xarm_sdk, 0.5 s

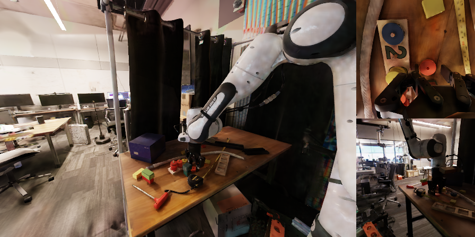R 510 8 17, -1 1 -100, -99 15 1, 50. Camera 135 471 457, 71 -66 -24, -69 -72 -3
arm.set_servo_cartesian([510.2, 8.2, 17.1, 179.5, 0.3, -98.8])
arm.set_gripper_position(511)

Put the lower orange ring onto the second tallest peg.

arm.set_servo_cartesian([511.0, 8.7, 13.2, 179.9, 0.3, -99.0])
arm.set_gripper_position(508)
